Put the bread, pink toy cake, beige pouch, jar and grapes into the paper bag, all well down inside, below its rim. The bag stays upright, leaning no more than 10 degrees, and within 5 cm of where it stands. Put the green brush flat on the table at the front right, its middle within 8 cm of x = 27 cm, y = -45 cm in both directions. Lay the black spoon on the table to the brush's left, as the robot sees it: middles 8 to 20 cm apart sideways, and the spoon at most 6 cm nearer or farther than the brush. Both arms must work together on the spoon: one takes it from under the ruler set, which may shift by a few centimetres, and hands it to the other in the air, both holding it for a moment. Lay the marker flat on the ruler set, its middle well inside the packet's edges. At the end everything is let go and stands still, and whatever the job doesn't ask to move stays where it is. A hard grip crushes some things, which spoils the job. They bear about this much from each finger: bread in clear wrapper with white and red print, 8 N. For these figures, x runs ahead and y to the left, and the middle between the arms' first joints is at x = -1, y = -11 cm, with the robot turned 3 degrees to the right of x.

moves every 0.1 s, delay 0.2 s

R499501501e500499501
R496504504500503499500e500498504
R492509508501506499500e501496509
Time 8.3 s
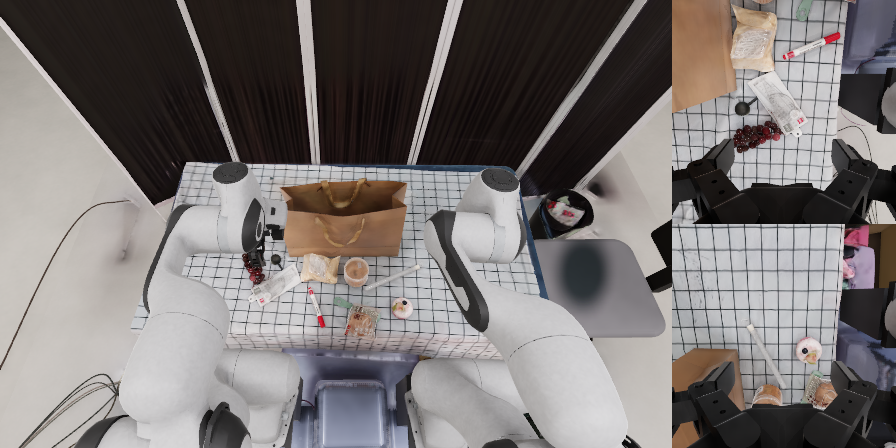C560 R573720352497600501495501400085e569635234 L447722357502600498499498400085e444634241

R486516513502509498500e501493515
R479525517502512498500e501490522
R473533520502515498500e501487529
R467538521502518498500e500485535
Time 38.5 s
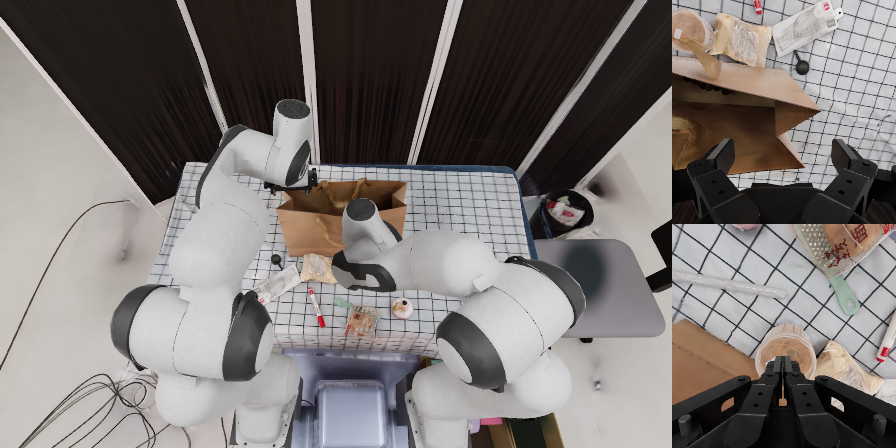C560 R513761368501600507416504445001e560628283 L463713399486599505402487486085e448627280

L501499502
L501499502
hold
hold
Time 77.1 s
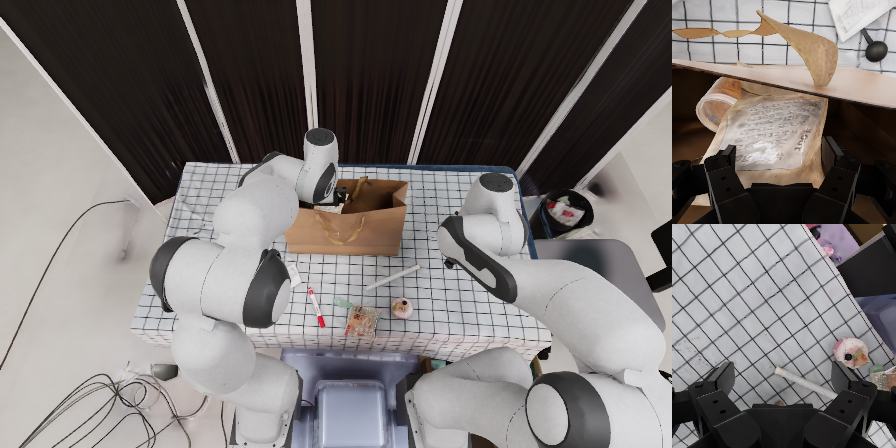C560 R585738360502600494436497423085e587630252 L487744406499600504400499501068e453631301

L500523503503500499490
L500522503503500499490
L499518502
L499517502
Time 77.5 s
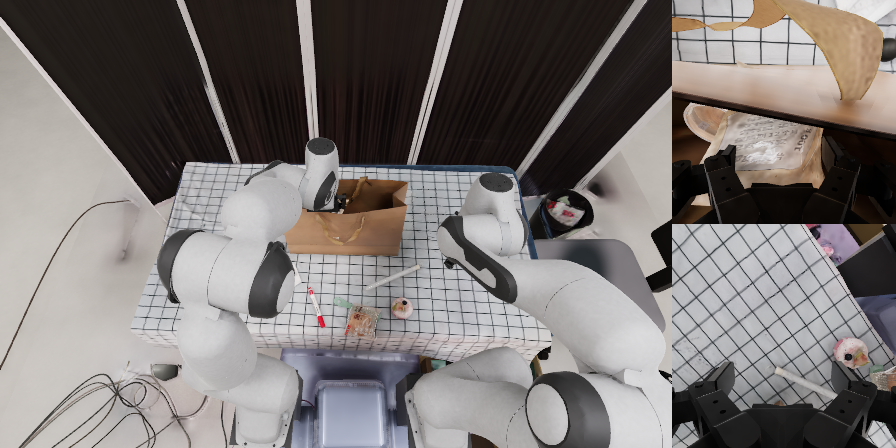C560 R585738360502600494436497423085e587630252 L487752407499600504400499501068e454632305

L499516502
L499515503
L499516502
L499516502
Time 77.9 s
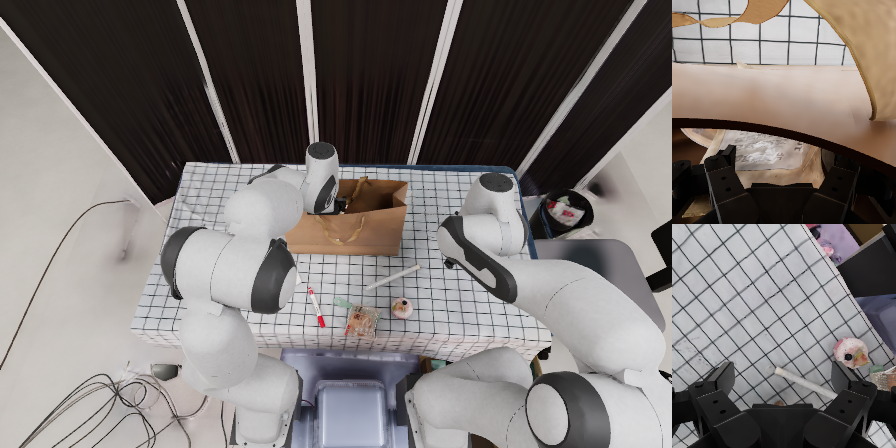C560 R585738360502600494436497423085e587630252 L487756406499600504400499502068e455633307

L499516502
L499513502
L499510502
L499508502
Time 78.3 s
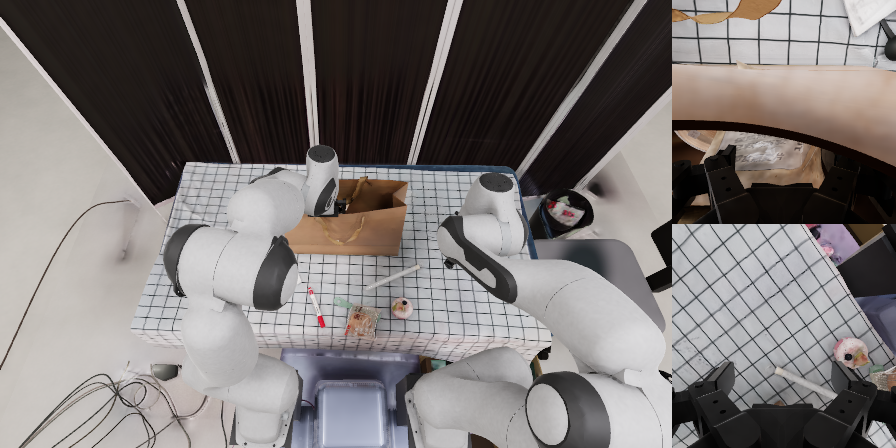C560 R585738360502600494436497423085e587630252 L487759406499600504400499502068e455634308

L498506502
L498505501
L498504501
L498502501
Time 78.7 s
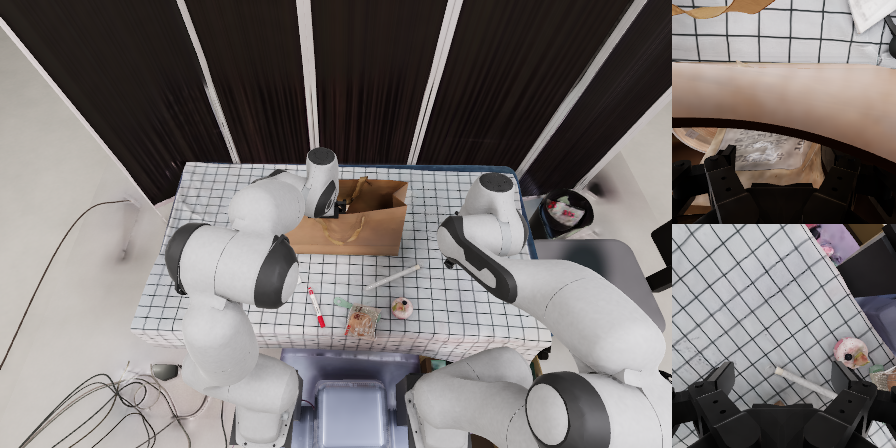C560 R585738360502600494436497423085e587630252 L487760407500600506400500502068e455634309

L498500501
hold
hold
hold
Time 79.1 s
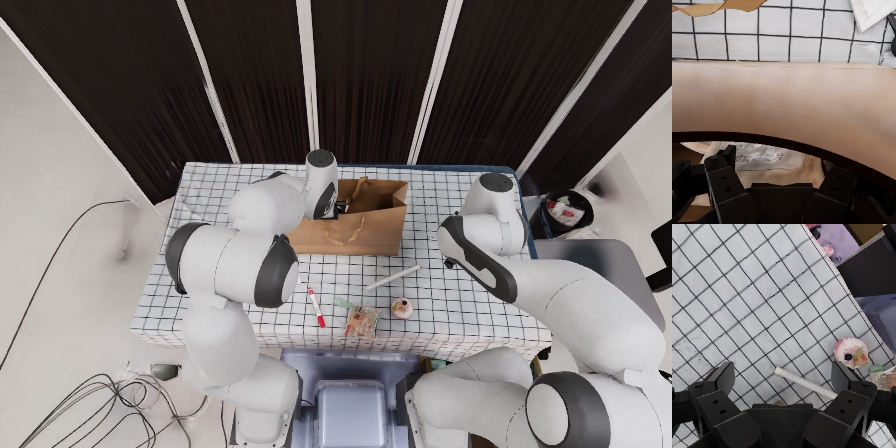C560 R585738360502600494436497423085e587630252 L487761407500600507400500501068e455634309

hold
hold
L501499500500500500517
L501499500500500500517
L500499500500500500517
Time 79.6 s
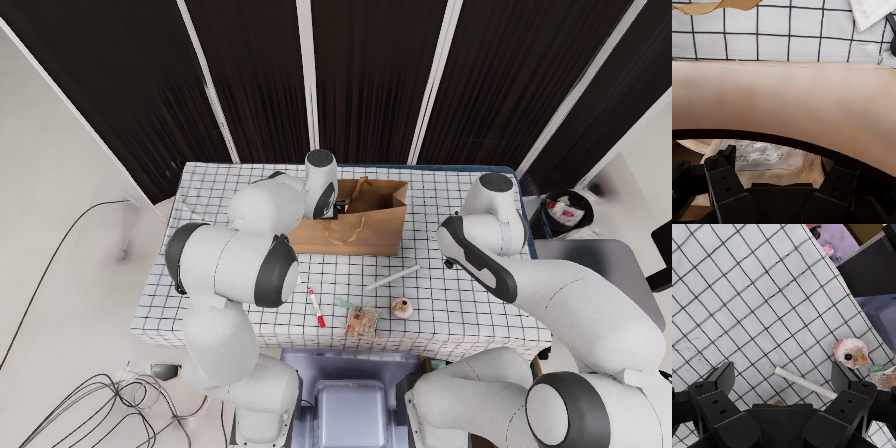C560 R585738360502600494436497423085e587630252 L487761407500600507400500501068e455634309

L500499500500500500511
hold
hold
hold
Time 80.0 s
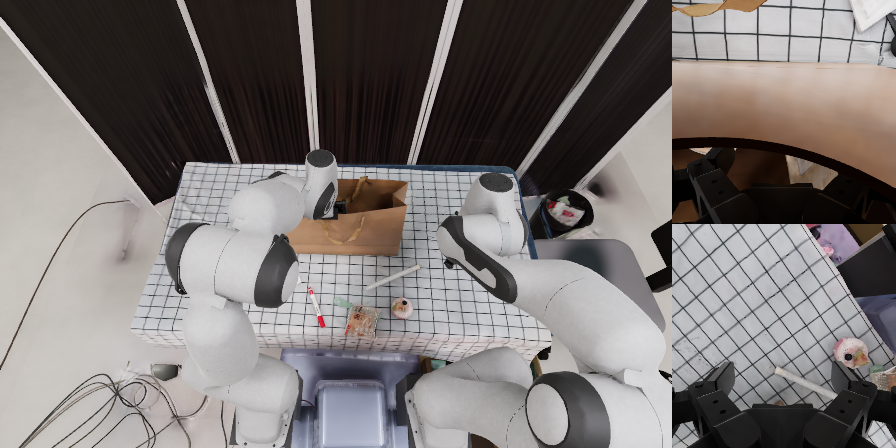C560 R585738360502600494436497423085e587630252 L487761407500600507400500501085e455634309

hold
hold
hold
hold
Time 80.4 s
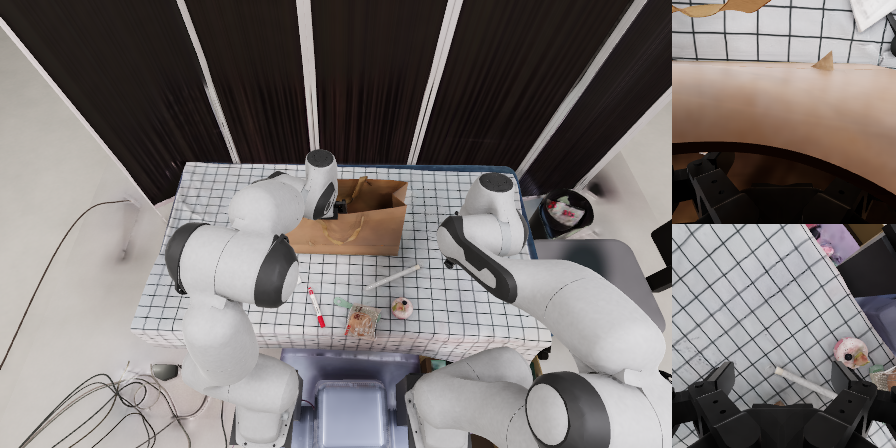C560 R585738360502600494436497423085e587630252 L487761407500600507400500501085e455634309

hold
L500487500
L500474500
L500460499
L499451497
L499447496
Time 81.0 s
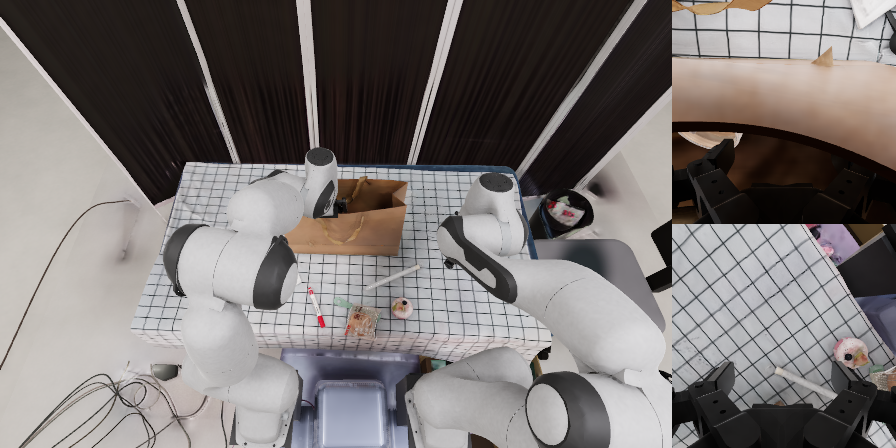C560 R585738360502600494436497423085e587630252 L487756408500600508400500501085e455633307

L499461495
L500463494
L500463494497500500500
L501459494497500500500
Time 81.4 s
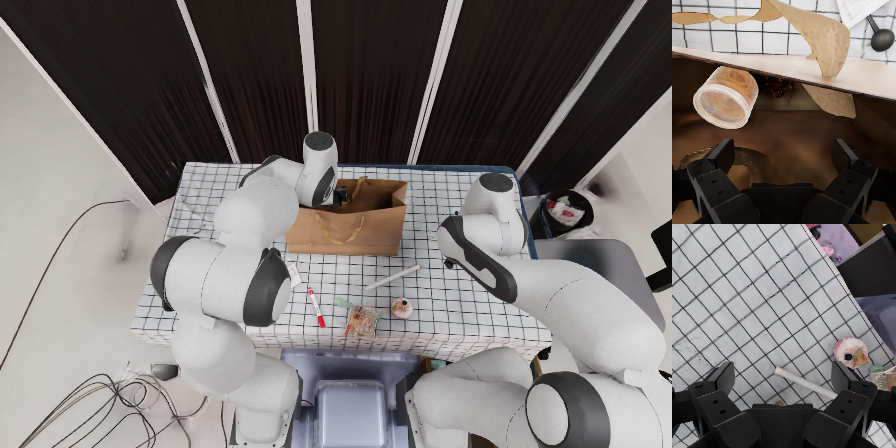C560 R585738360502600494436497423085e587630252 L487743409500600509400500501085e453631300

L501467495497500499500
L501464495497500499500
L500462494497500499500
L500457493496500499500
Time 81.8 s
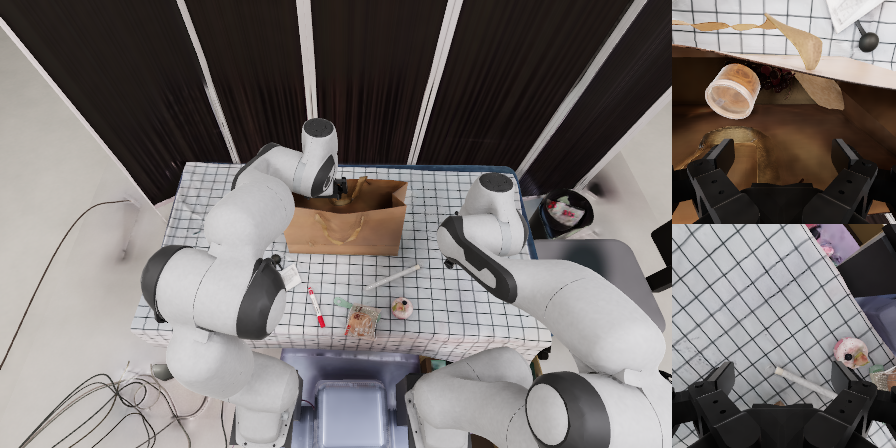C560 R585738360502600494436497423085e587630252 L486730409499600510400499500085e452629295

L501466494497501498500
L491472487497500498500
L481478480496499498500
L472480474495499498500
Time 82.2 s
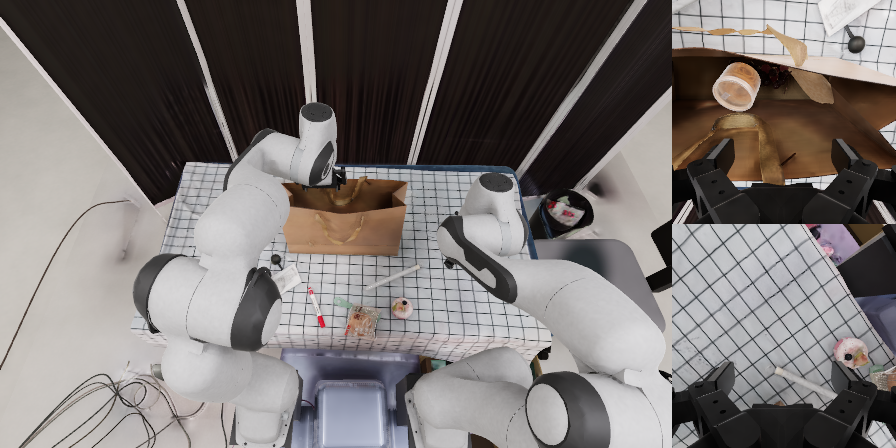C560 R585738360502600494436497423085e587630252 L485720408498600510400499500085e450628291

L466487469496499497500
L462493465496499497500
L461500462496499497500
L473503467496501496500
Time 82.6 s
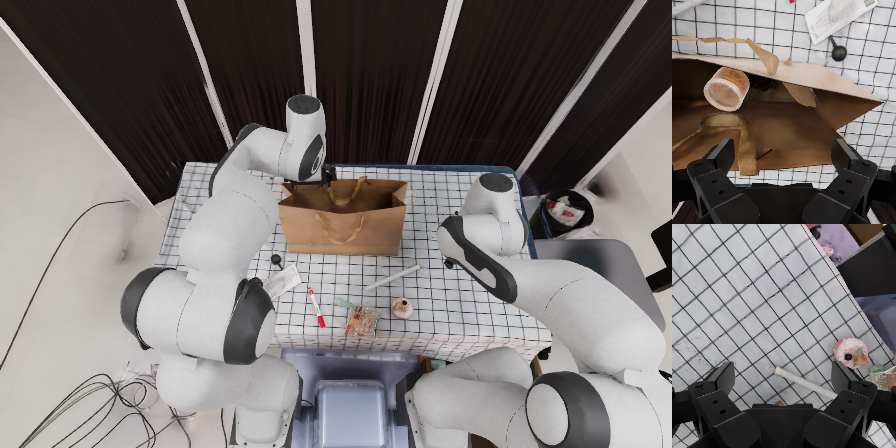C560 R585738360502600494436497423085e587630252 L475713404497600508400498495085e448627285

L473504467497501496500
L472504466497501496500
L468504464497500496500
L475503469497501496500
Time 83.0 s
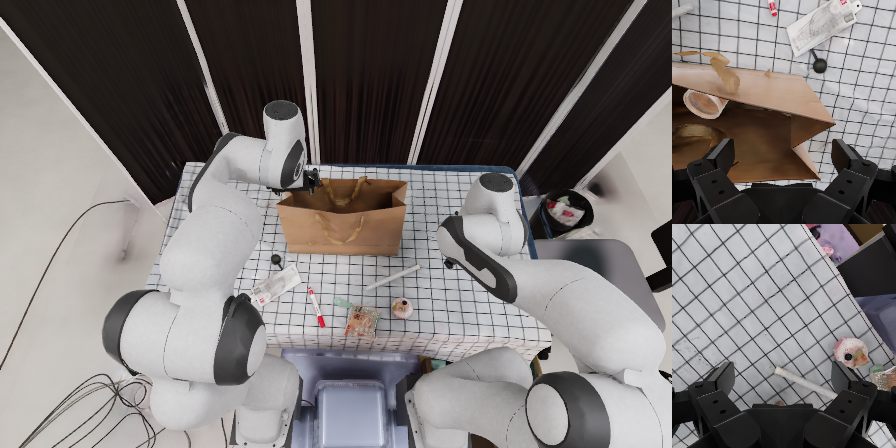C560 R585738360502600494436497423085e587630252 L464713398497600507400498492085e445626277

R494505496499500500500 L473503468497501496500
R489510493 L471505467497501497500
R484514490498500500500 L467506465497501497500
R486513492 L474506470497501497500
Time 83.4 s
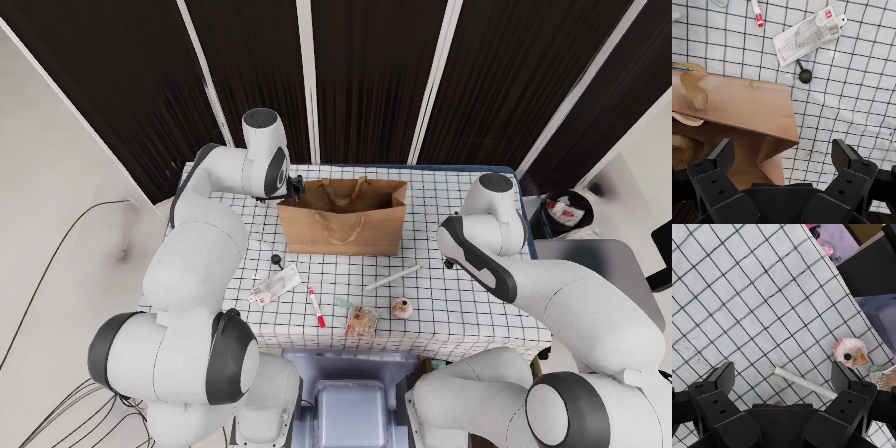C560 R584739359502600494436496423085e587630252 L456713392498600506401498489085e444626271

R480518490498501499500 L472509470498501497500
R473523488498501499500 L471512469498501498500
R466528485498501498500 L467516467498501498500
R472524489 L475514472498502498500
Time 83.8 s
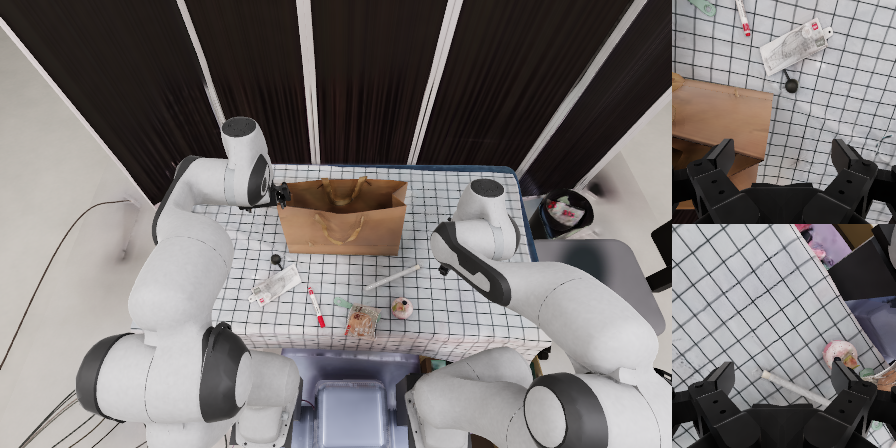C560 R579743355502600490437493422085e587630252 L445715385498600505401499485085e442627264

R471525489498502498500 L475517473499501498500
R471526488498502499500 L475520474499501498500
R467529486498502499500 L471525474499501498500
R473524490 L478521479500502497500
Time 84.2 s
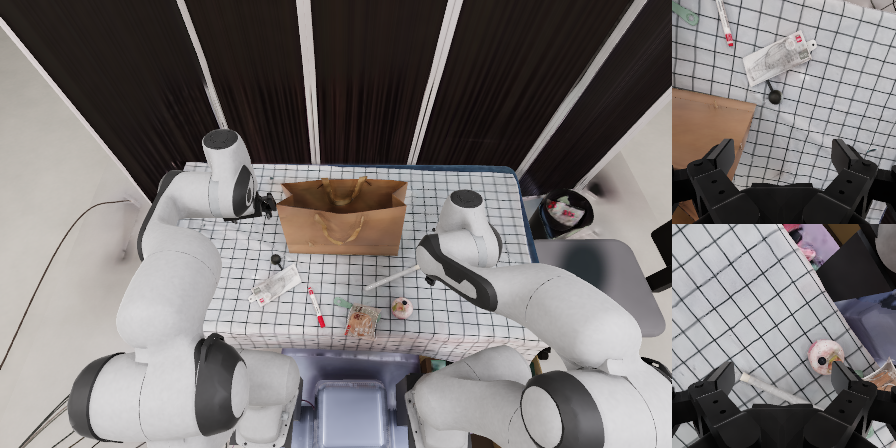C560 R571750350503599487437492423085e586629255 L435719378498600502402498482085e441628260

R472526489498501498500 L478525480500501497500
R472526489498502498500 L480527481
R471526489498502498500 L480528482501501498500
R473524490 L482527483
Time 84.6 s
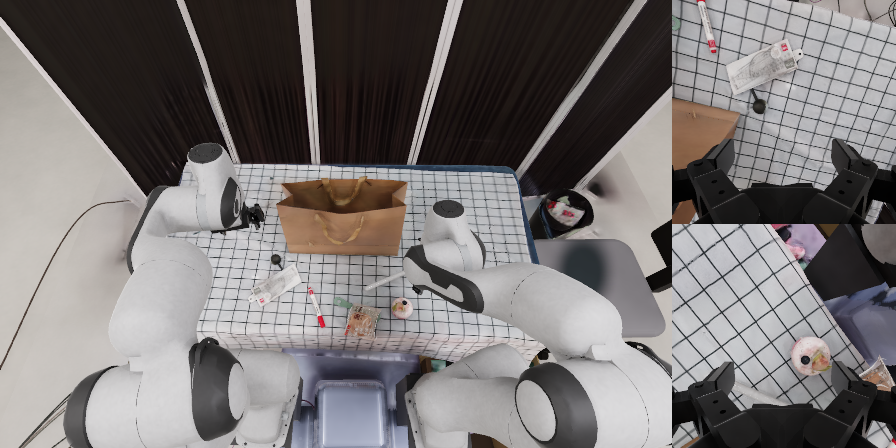C560 R564756345503599484437490423085e584629258 L428724373498600501402498480085e441628258

R481518494 L489519487501502498500
R484515496500501499500 L492516489501502498500
R485513497 L493513491501503498500
R485512497500502499500 L493513491501503498500
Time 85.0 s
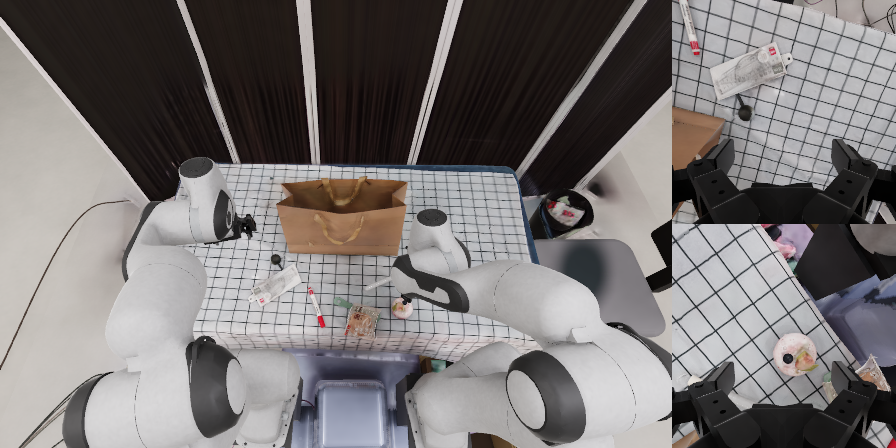C560 R557762341505598481437488423085e582628263 L421732369498600500403498477085e441628258

R486512497 L494513491501503497500
R487511498 L494512492501503497500
R488511499500501499500 L495512493501503498500
R488510499 L495511494501503498500
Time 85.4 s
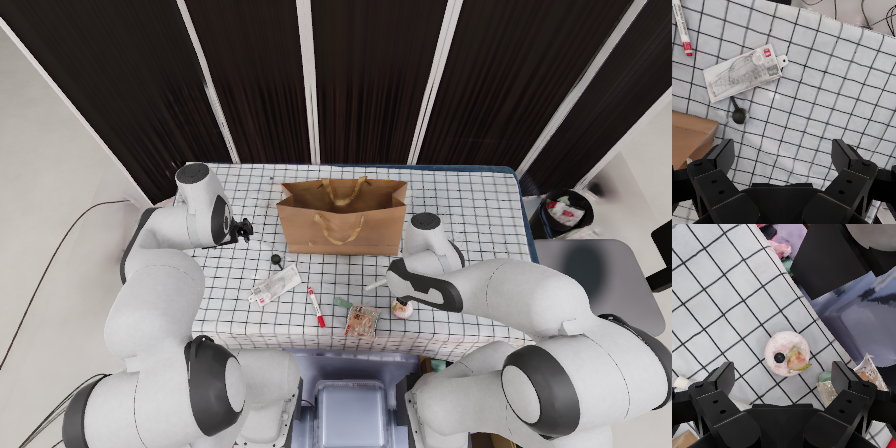C560 R554764340505598480437488423085e581627265 L419734368498600500403498477085e441628257

R488510499 L496511494501503498500
R490509500 L497510495501503498500
R492507501 L498508496500503498500
R494505502 L499507497500503498500
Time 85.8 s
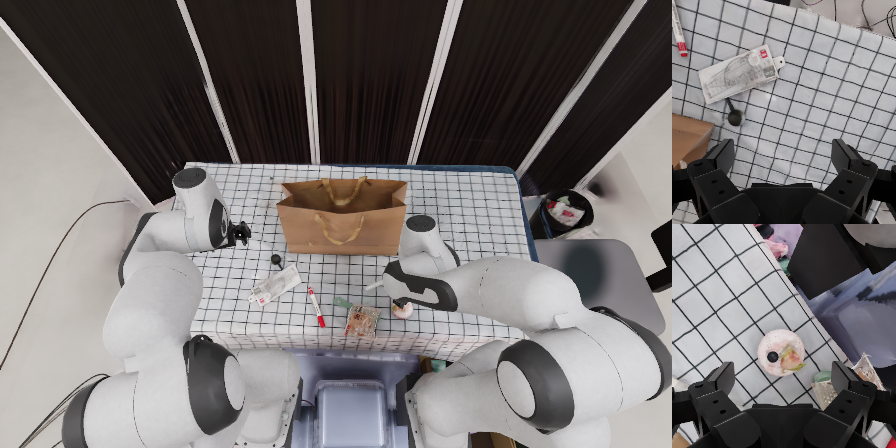C560 R552766339505598479437487423085e580627267 L418736367498600500403498476085e441629257

R494504502 L500506498501503498500
R494503503 L500505498501503498500
R495503502 L500505498500503498500
R497503501 L500505497500503498500
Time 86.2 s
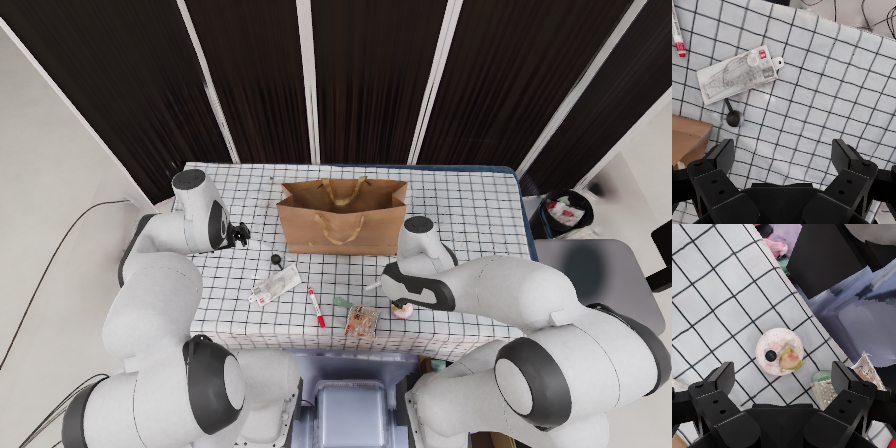C560 R551767339505598480437488424085e579627268 L417736366498600500403498476085e441629257

R500502501 L501505498500503498500
L502504499
L503502500
L503500501
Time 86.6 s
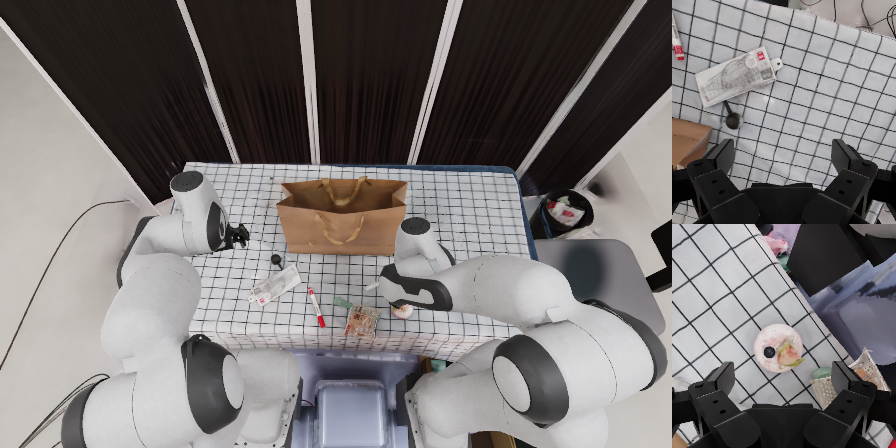C560 R550768339506598480436489424085e578627269 L416737365499600500403499478085e440629257

L504499502
L503499502
L502499502
L501499501
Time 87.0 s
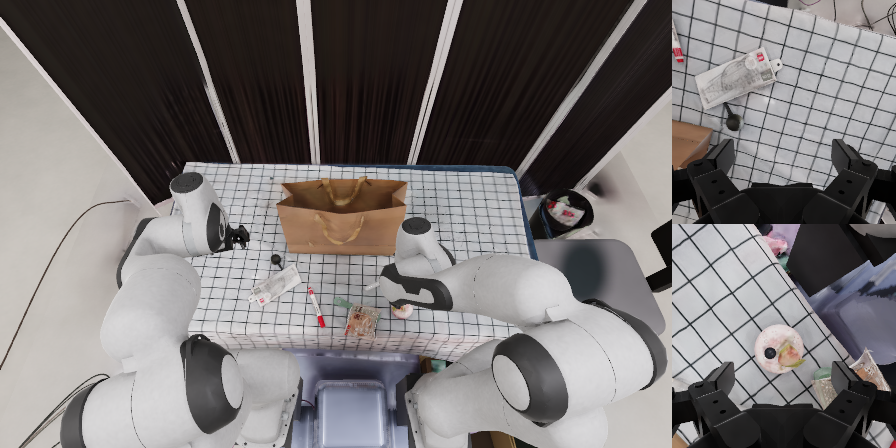C560 R550768339505598480436488424085e578627269 L417738365500600500402500479085e440629257

hold
hold
hold
hold
hold
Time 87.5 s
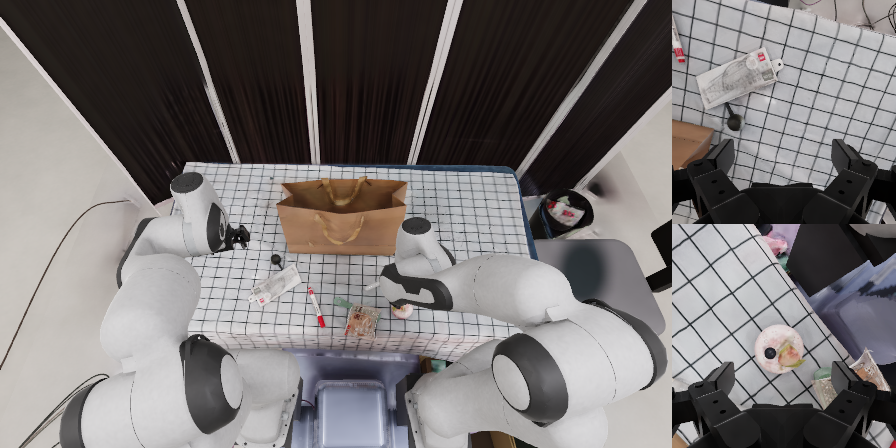C560 R550768339505598480436488424085e578627269 L417738365500600500402500479085e440629257

hold
R501511499
R501523497
R502536495
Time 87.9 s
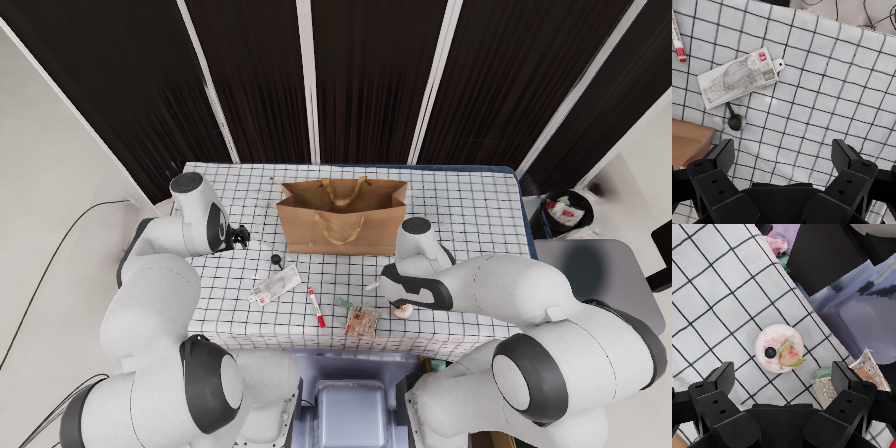C560 R550768339505598481436489424085e578627271 L417738365500600500402500479085e440629257

R503543492
R503539492
R502535493
R502530496
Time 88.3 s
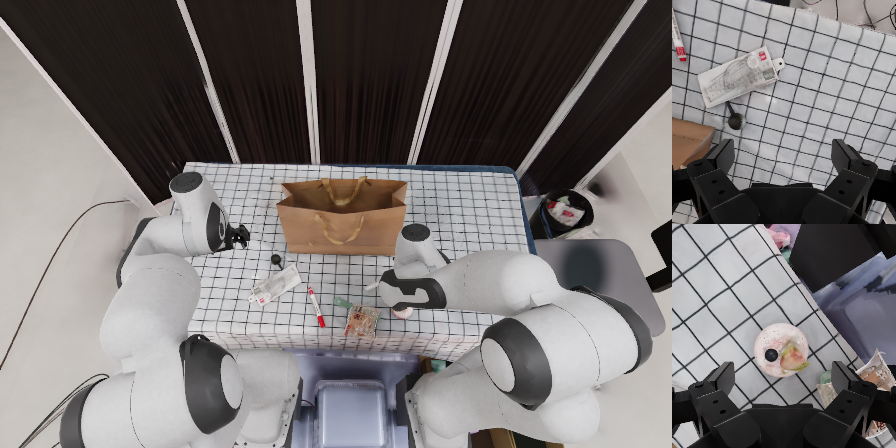C560 R550777339505598482436489424085e574627277 L417738366500600501402500479085e440629257

R501526496
R501520497
R501517497
R501515497
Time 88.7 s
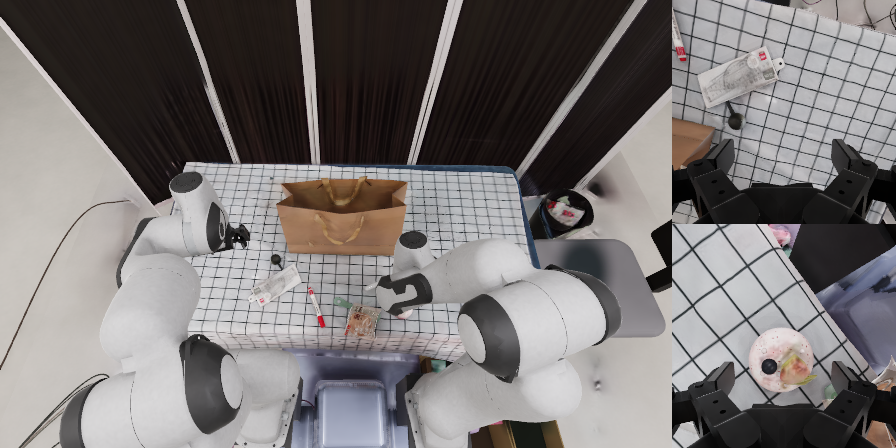C560 R551783338505598481436489424085e569628284 L417738366500600501402500479085e440629257

R501514498
R501514498
R501515498
R501515498
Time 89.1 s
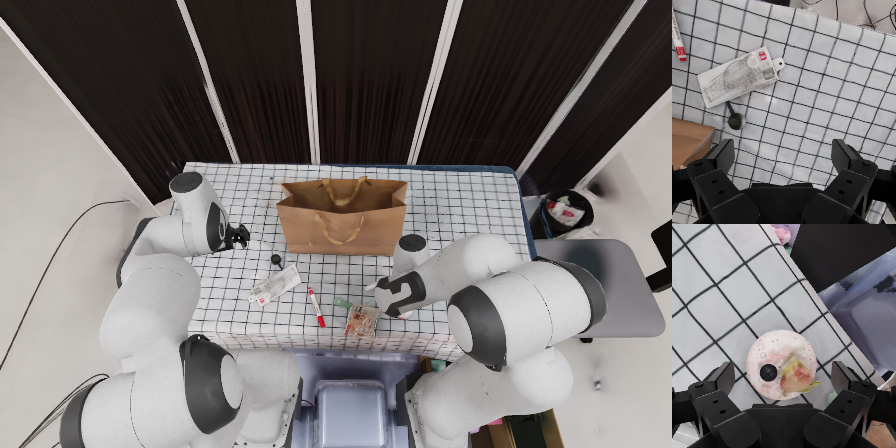C560 R551786337505598481436489424085e566628288 L417738366500600501402500479085e440629257

R501512498
R500509498
R499506499
R499505499
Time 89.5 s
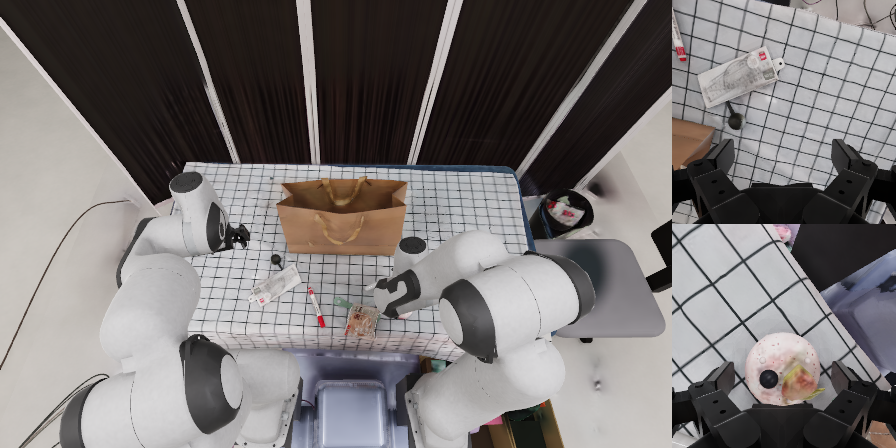C560 R551789337505598481436489424085e564629291 L417738366500600501402500479085e440629257

R499504500
R499504499
R499504499
R499503499
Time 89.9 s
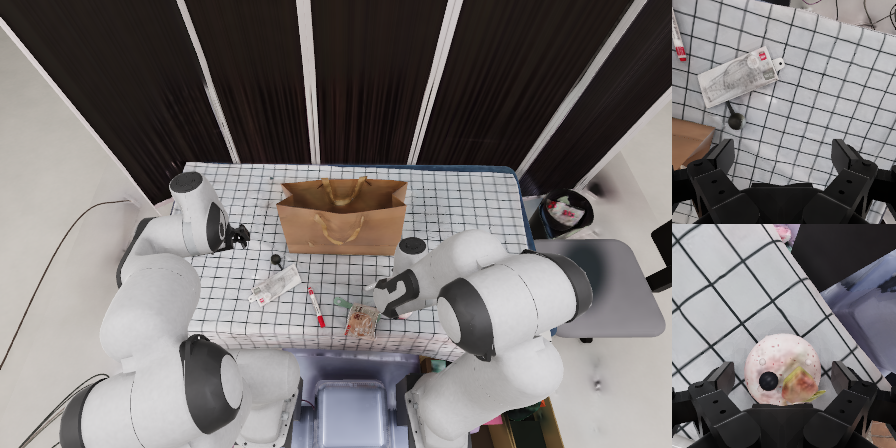C560 R551789337505598481436489424085e563629292 L417738366500600501402500479085e440629257

R499502500
hold
hold
hold
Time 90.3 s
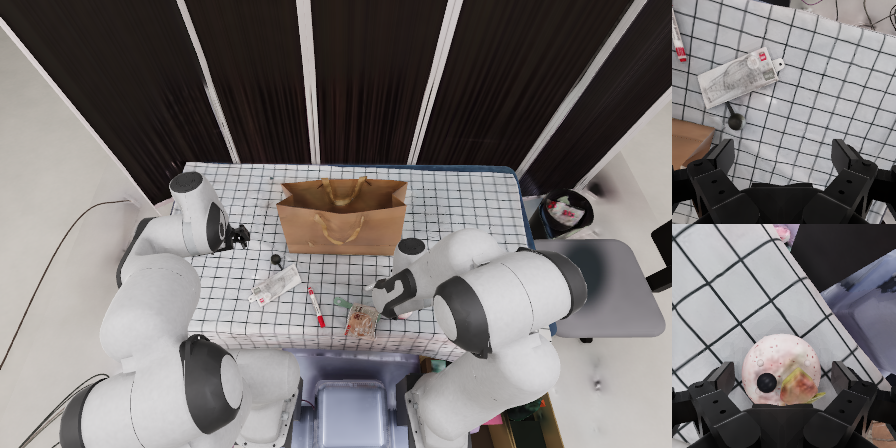C560 R551790337506598480436488424085e562630293 L417738366500600500402500479085e440629257

hold
hold
R500499500499500500460
R500499500499500500460
R501499499499500500460
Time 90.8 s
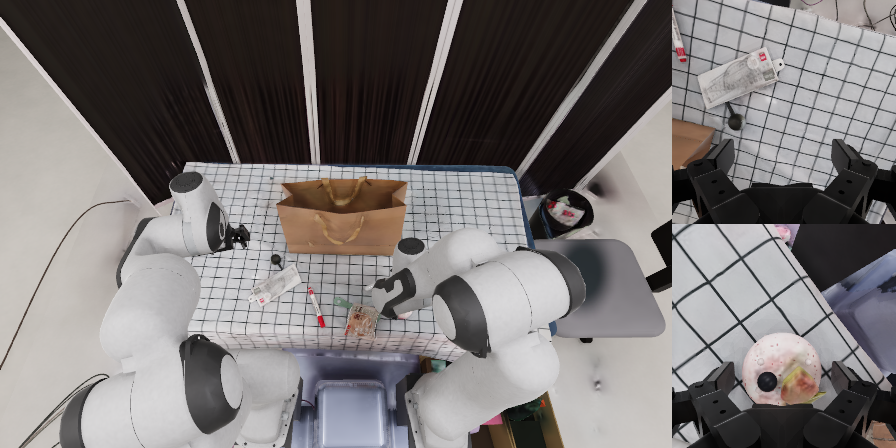C560 R551790337506598480436489424083e562630293 L417738366500600500402500479085e440629257

R501499499499500500460
R501499498499500500460
R501500498499500500460
R501501498499500500460
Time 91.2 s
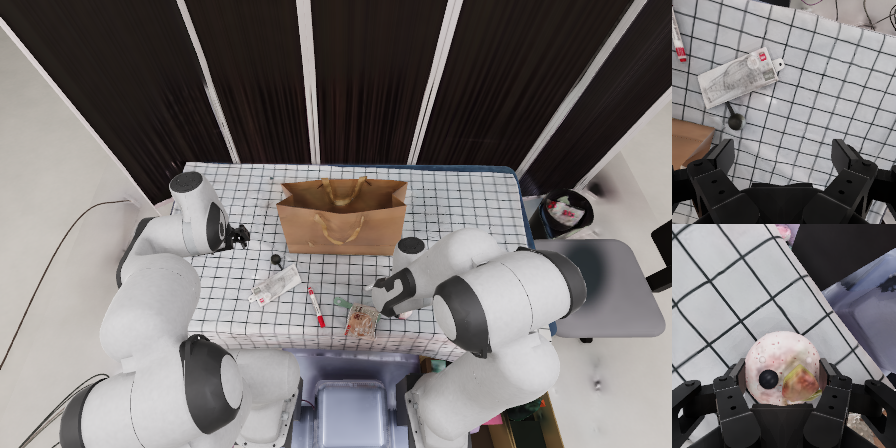C560 R551790337505598480436488424058e562630293 L417738366500600500402500479085e440629257

R501501498499500500460
R501501498499500500460
R501501498
R501501498
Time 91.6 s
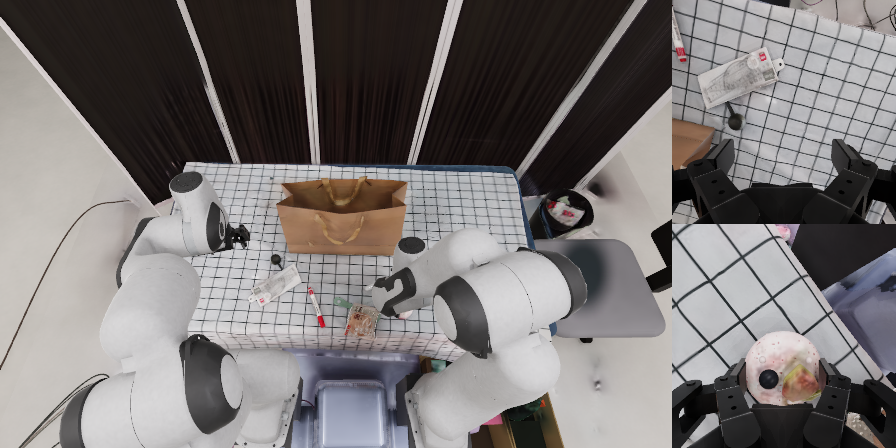C560 R551790337505598480436488424058e562630293 L417738366500600500402500479085e440629257

R501501498
R501501498
R501487498
R501473499
R496451505501504499490
R492431513504509499490
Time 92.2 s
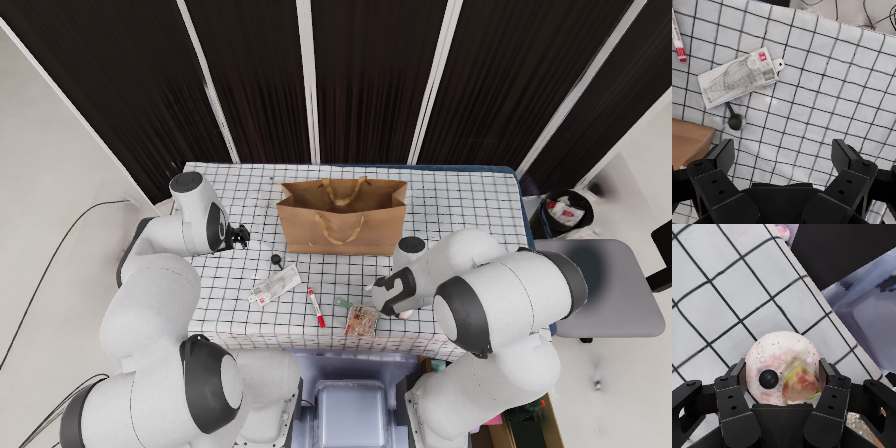C560 R551789337506598479437487424058e565629290 L417738366500600500402500479085e440629257

R484419523507516499490
R479415529509521498490
R477417532510523498490
R478421533510524497490
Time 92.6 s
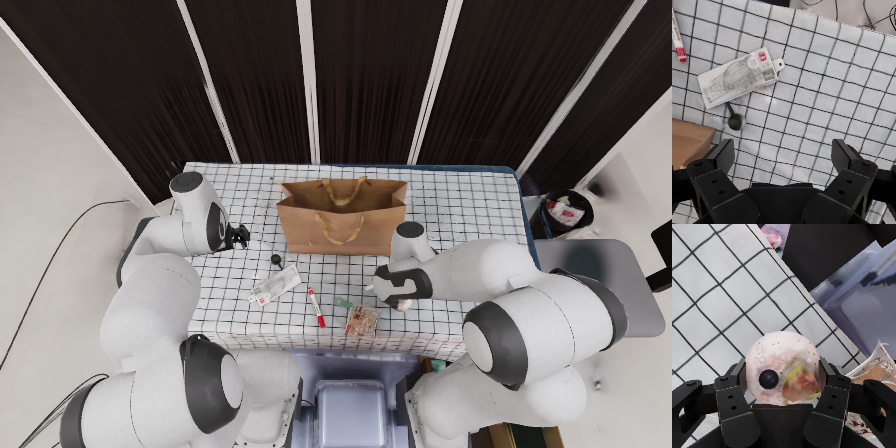C560 R547774341504598479430488430058e572627280 L417738366500600500402500479085e440629257

R479425533509525496490
R480428533508526496490
R480429534507526496490
R479429535507527497490
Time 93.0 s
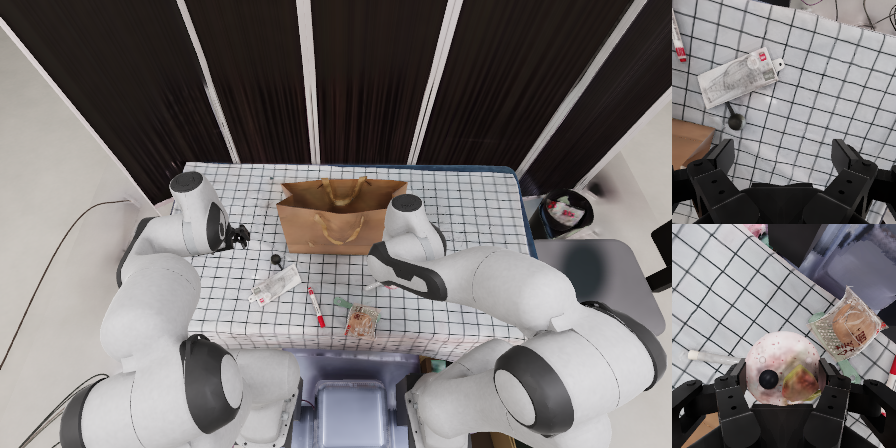C560 R539752351502599486416494447058e578627267 L417738366500600500402500479085e440629257

R477429536506527498490
R476430537506527499490
R473436543505526499490
R471442549505524499490
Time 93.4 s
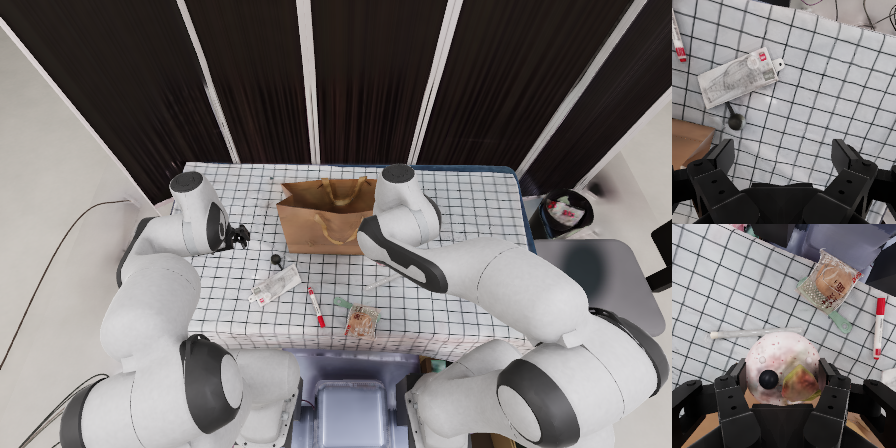C560 R531732362501600493405499468058e578627265 L417738366500600500402500479085e440629257

R472458551503520499490
R474472550501516499490
R476481549500513498490
R484488538500510498490
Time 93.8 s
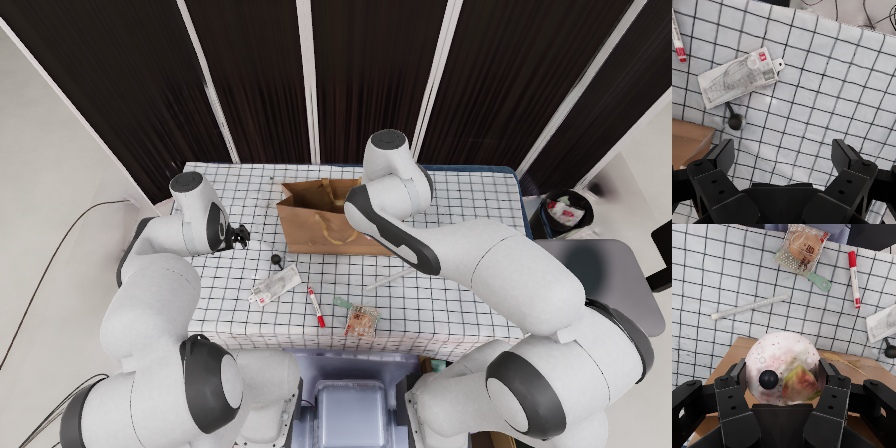C560 R522715374499600499401498487058e574627269 L417738366500600500402500479085e440629257

R483491539500509498490
R483491538500508499490
R483490539500507499490
R485490537501507499490
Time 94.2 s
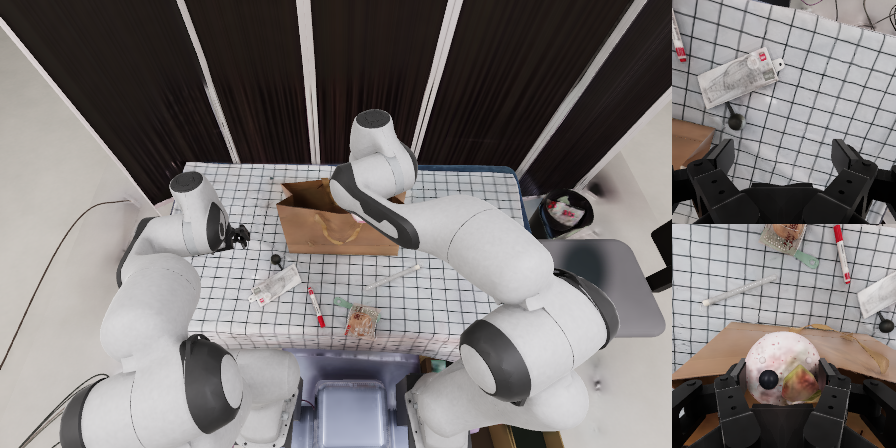C560 R515713385499600499400499493058e567627279 L417738366500600500402500479085e440629257

R490491528501506498490
R493492523500506498490
R494491520500505499490
R495491519501505499490
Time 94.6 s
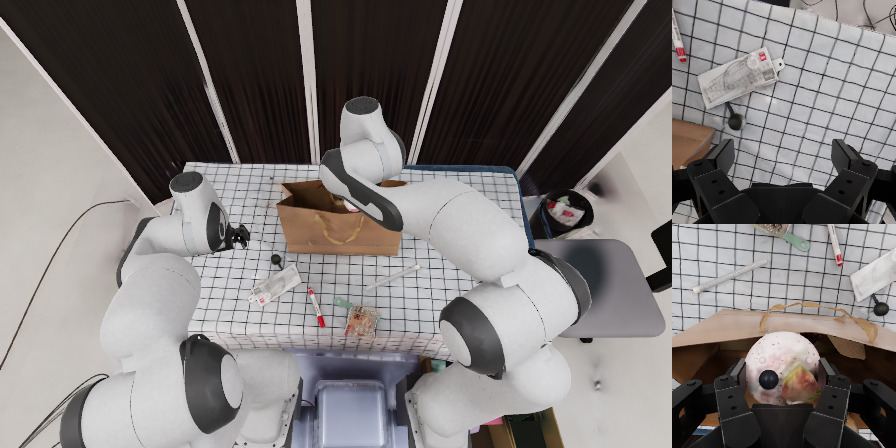C560 R510712394499600499400499496058e562629287 L417738366500600500402500479085e440629257

R497490518501505499490
R498491516501505499490
R499491514501505499490
R499491513501505499490
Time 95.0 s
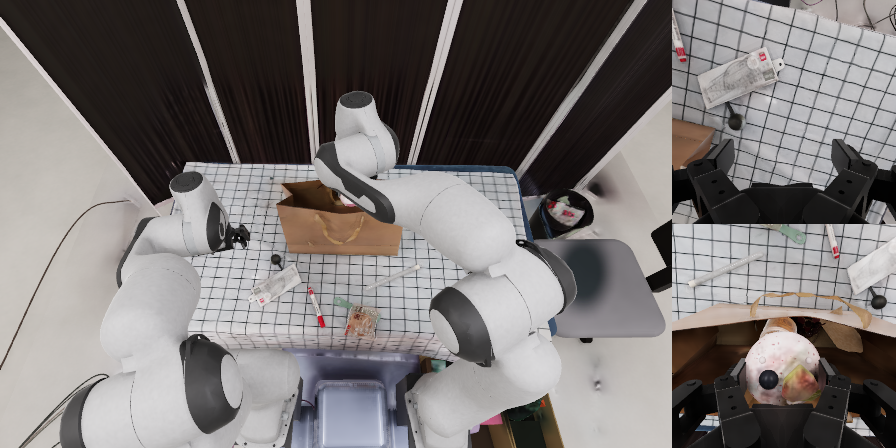C560 R508712398499600499400499497058e560630292 L417738366500600500402500479085e440629257

R499491513500505499490
R500491512500505499490
R501491510501505499490
R503491508501504499490
